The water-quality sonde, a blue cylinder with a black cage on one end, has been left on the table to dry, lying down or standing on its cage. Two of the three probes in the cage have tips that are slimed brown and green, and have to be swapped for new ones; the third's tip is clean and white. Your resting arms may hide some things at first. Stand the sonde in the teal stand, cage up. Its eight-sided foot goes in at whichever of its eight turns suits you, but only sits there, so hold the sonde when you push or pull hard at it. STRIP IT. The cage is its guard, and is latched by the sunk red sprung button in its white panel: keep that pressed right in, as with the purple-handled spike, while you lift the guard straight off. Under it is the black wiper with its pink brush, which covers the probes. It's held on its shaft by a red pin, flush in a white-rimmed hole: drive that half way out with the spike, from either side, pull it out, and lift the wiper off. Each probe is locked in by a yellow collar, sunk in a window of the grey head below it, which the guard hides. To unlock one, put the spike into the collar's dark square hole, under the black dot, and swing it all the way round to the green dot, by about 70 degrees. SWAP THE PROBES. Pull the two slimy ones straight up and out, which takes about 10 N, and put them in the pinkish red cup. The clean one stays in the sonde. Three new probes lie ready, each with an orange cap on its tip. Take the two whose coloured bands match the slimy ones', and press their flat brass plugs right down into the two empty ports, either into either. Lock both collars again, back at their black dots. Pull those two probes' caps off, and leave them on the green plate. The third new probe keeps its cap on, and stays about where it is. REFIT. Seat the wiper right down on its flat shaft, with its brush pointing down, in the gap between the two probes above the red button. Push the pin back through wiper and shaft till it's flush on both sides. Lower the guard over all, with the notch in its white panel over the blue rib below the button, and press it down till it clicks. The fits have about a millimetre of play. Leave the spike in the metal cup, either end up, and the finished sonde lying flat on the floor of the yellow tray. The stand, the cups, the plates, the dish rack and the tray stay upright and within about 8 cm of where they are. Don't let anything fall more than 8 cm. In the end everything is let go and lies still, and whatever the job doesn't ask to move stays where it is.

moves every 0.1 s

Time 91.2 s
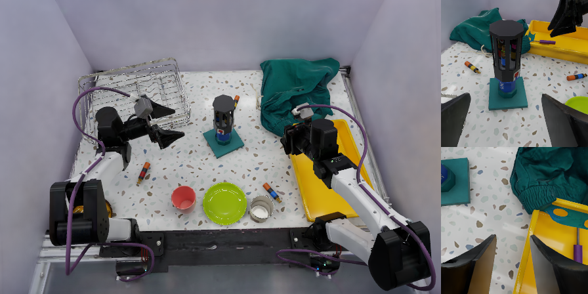C561 R557704377468549581593499537042 L468683377592501540540498408086

R536508502491498496500
R524509501492496496500
R525510503493497497500
R526510506495497497500
R533510510496498496500
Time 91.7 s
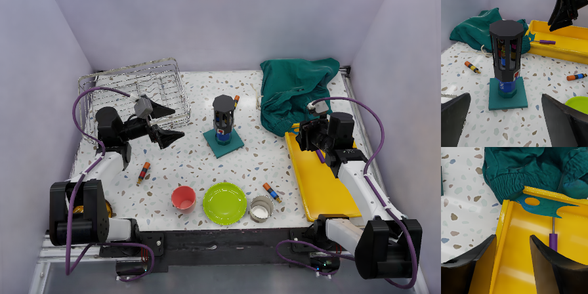C561 R572707380474555579595498532042 L468683377592501540540498408086

R526507509497498497500
R522511509501497498500
R522516509505496499500
R526521510507496500500
R525532504504498500500
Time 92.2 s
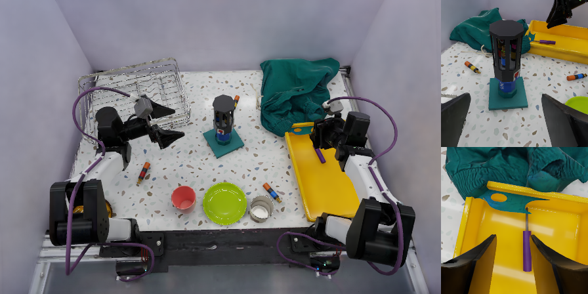C561 R585711383479555581596496527042 L468683377592501540540498408086

R515534499501497501500
R507529497500497501500
R502519498500496501500
R502518497500497501500
R502518496499498501500
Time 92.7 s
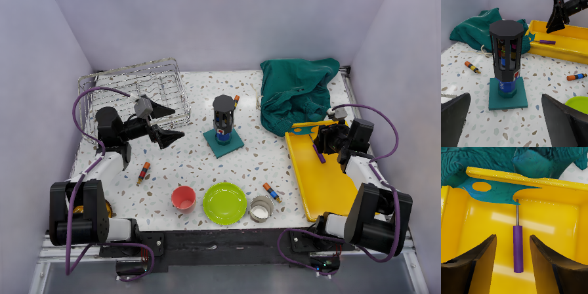C561 R589719383480556581597498526042 L468683377592501540540498408086

R502521494
R501521494497498501500
R500519494498498501500
R500517495498497501500
R500517494498497501500
